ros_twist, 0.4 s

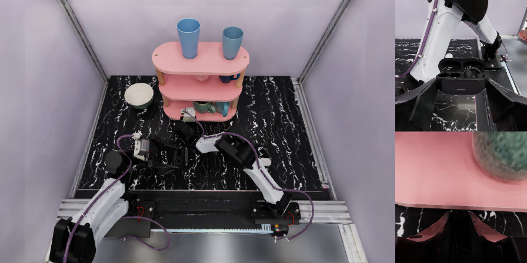R 439 69 18, 95 1 -30, 1 -100 2, 26. L 136 98 262, 4 -99 15, -100 -4 0, 68. Camera -167 14 973, 50 1 -87, 1 -100 -1

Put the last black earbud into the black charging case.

right_twist: {linear: {x: -0.033, y: 0.001, z: 0.020}, angular: {x: 0.00, y: 0.00, z: 0.02}}
right_gripper: {position: 0.018}
left_twist: {linear: {x: 0.000, y: 0.000, z: 0.000}, angular: {x: 0.00, y: 0.00, z: 0.00}}
left_gripper: {position: 0.028}
